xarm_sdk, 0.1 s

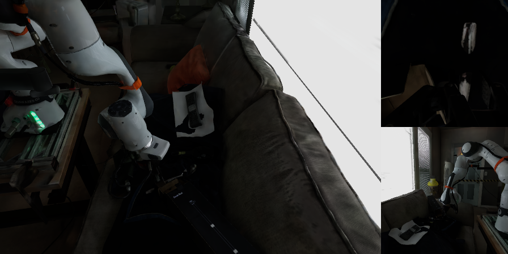R 444 -308 310, 24 -7 -97, -23 96 -13, 32. Camera 467 -829 1016, 12 75 -65, 99 -16 0
arm.set_servo_cartesian([443.7, -308.2, 310.0, -172.4, 12.5, -164.7])
arm.set_gripper_position(304)

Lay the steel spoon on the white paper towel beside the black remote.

arm.set_servo_cartesian([445.2, -309.2, 303.2, -172.2, 12.0, -164.7])
arm.set_gripper_position(300)
